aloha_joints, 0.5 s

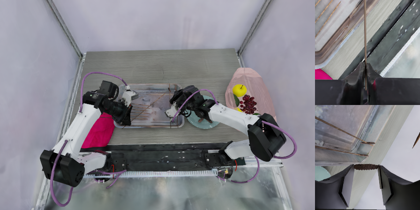R joints 37 79 44 -6 -5 -93, 324 -84 124, 54 53 -65, 48 44 76, 43. L joints -18 69 63 -67 32 21, 171 167 172, 6 -58 -81, -70 -60 38, 2. Camera -154 37 941, 47 -1 -88, -5 -100 -1
[-0.316, 1.203, 1.091, -1.178, 0.558, 0.362, 0.02, 0.640, 1.379, 0.765, -0.100, -0.093, -1.628, 0.50]

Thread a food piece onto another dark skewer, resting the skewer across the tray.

[-0.316, 1.203, 1.091, -1.178, 0.558, 0.362, 0.00, 0.640, 1.379, 0.780, -0.100, -0.084, -1.628, 0.49]
